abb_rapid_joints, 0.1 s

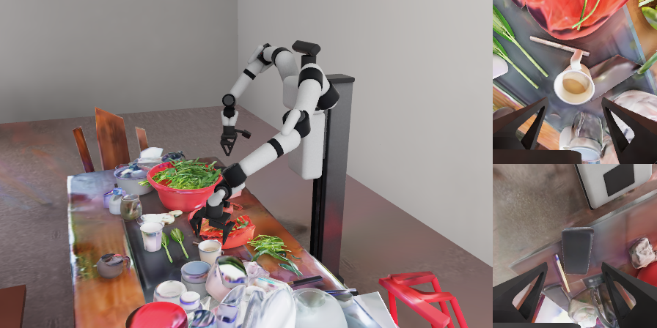R joints -67 91 -100 -100 -63 -35 -20, 198 -414 119, 0 -1 -100, 42 91 -1, 89. L joints -49 41 -48 -47 -40 -41 -49, 502 365 92, 10 -7 -99, -79 59 -13, 90. Camera 845 1713 860, -31 -89 -34, -94 33 0
T_ROB_R: MoveAbsJ [-67.3,90.8,-99.9,-100.2,-62.9,-34.9,-19.7], vmax, fine, tool0;
T_ROB_R: g_MoveTo 88.7;
T_ROB_L: MoveAbsJ [-49.1,40.7,-48.5,-46.6,-40.5,-41.4,-49.4], vmax, fine, tool0;
T_ROB_L: g_MoveTo 89.6;

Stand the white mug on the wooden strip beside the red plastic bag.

T_ROB_R: g_MoveTo 89.6;
T_ROB_L: MoveAbsJ [-49.0,40.5,-48.5,-46.5,-40.4,-41.4,-49.7], vmax, fine, tool0;
T_ROB_L: g_MoveTo 90.0;
